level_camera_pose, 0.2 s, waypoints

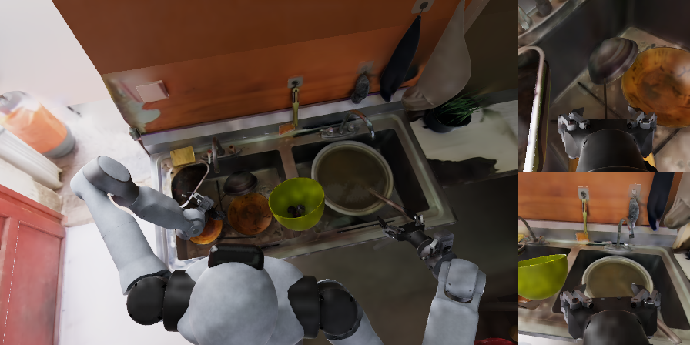R 430 993 302, -25 58 78, 95 -2 32, 90. L -195 1306 432, 18 85 50, 80 17 -57, 90. Camera 1409, -1 91 41, 100 1 0
R607748325475558578595498532090 L451827358518585550580517443090

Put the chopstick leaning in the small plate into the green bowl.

L451828359519585549580516443049
